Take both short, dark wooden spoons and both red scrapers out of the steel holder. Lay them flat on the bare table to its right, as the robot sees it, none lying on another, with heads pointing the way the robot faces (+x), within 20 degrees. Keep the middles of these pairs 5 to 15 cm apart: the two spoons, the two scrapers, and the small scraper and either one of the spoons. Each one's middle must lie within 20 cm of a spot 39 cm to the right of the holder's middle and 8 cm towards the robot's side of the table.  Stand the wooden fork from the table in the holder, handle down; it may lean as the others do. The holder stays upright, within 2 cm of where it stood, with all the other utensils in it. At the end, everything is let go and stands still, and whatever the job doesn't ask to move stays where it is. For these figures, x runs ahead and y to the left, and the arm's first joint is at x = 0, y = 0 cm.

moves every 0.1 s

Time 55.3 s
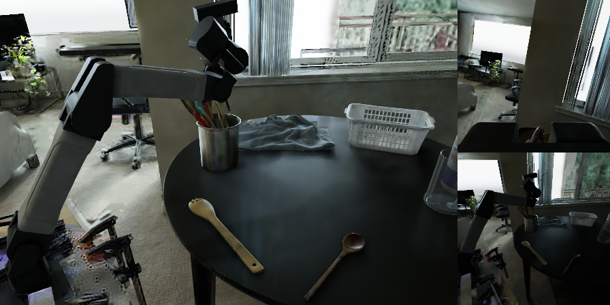C527 R484532465462484591592483536006

R500504502
R502503501
R502503501
R502503501
R502503501
R502503501
R502503501
R502503501
R502502501
R502502500
R502503501
R501502501
R501502500
R504501496498505501494
R506500492495509502494
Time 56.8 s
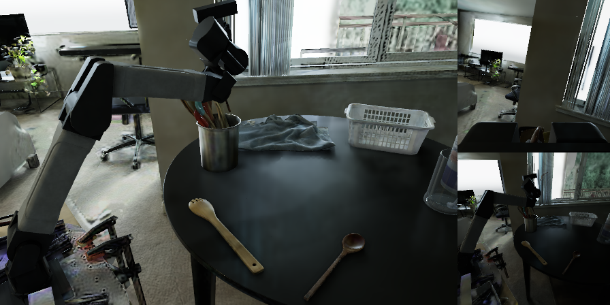C527 R484533465462484591592482536006

R510499484491515503494
R513491477489520502494
R519494471488524501494
R526506467485526502494
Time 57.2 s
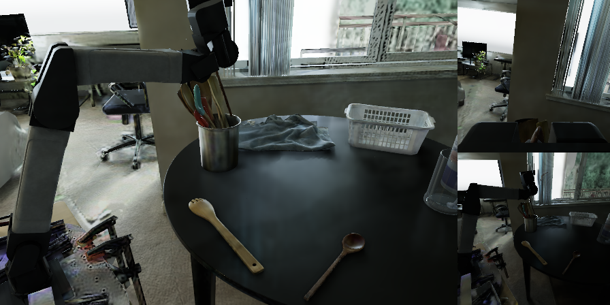C527 R485531461474492596596487524006

R534525467483527505494
R538540467481527507494
R539544466481527507494
R537540463482526506495
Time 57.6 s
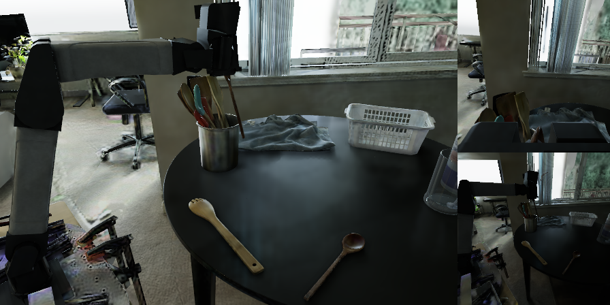C527 R495540453499507600600494501006

R534536461483526504495
R532533460483525503495
R532533460483525503495
R533532460483525503495
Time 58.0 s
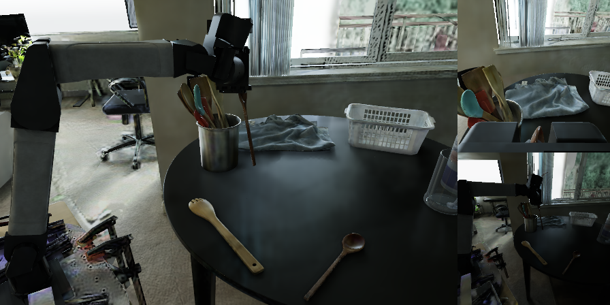C527 R506553442524525594597497476006

R533533459483526503495
R534535458483526504495
R535537458483527504495
R536541458483527505495
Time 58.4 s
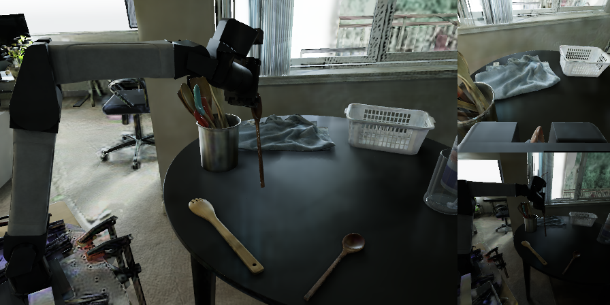C527 R515560432545539581589493454006

R538545458483527506495
R539550458482527507495
R540550457482527507495
R539544456483527506495
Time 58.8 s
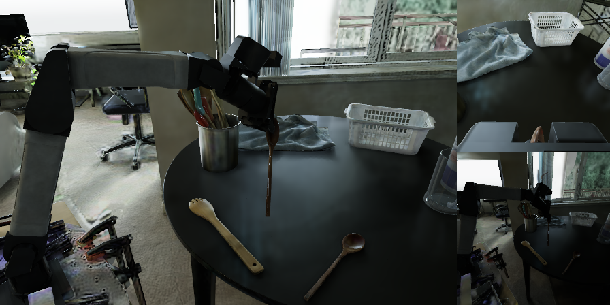C527 R523572423557552563578489438006

R539536456484527504495
R538532456484527503495
R537533456484527503495
R536536456484528504495
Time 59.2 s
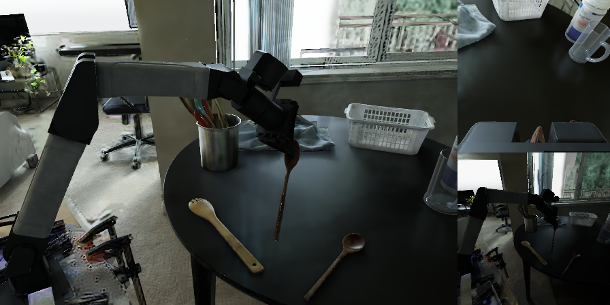C527 R536584412568563537561478424006

R534541459484527505495
R534544462484526504495
R529545475486519502495
R523545487488513500495
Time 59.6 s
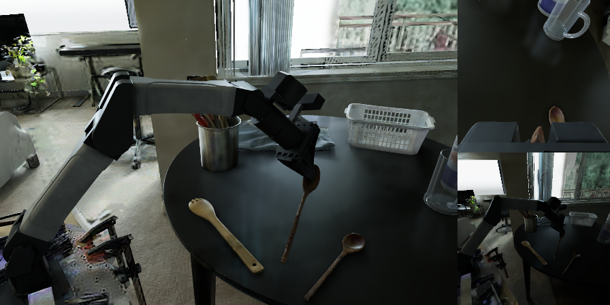C527 R546597404572569513546468417006

R520543496489509498495
R522538501489506494495
R523533505489503492495
R522535504490502493495
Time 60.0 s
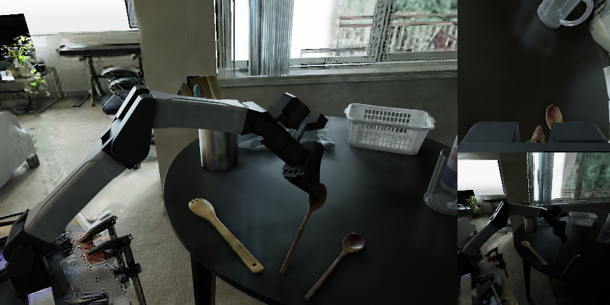C527 R550608403574567500541455420006

R522536500491502493495
R522536496491502493495
R520533494493502494495
R518532493495501495495
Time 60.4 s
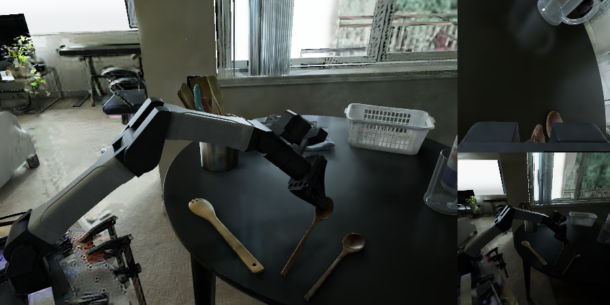C527 R555617402577563493538445426006

R517530493497501496494
R516529492498501497494
R512523495
R509517497
